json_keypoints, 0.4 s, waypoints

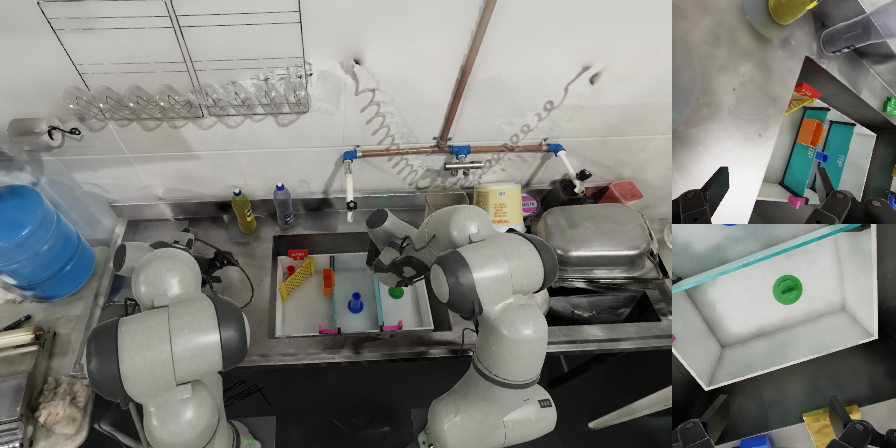R 493 -269 43, 0 -41 -91, 96 -27 12, 88. L 461 313 164, 31 -51 -80, 32 -74 60, 79. Camera -122 16 1250, 56 -3 -83, -5 -100 0
{"right": {"points": [493.2, -219.9, 152.7, 441.8, -254.3, 36.7, 544.7, -283.2, 49.6]}, "left": {"points": [423.7, 374.8, 260.3, 476.5, 276.4, 193.8, 445.1, 349.9, 134.6]}}

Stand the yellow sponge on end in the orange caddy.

{"right": {"points": [539.6, -293.5, 157.5, 484.2, -349.1, 51.9, 592.0, -351.0, 51.4]}, "left": {"points": [423.6, 374.7, 260.3, 476.5, 276.3, 193.9, 445.0, 350.1, 134.5]}}
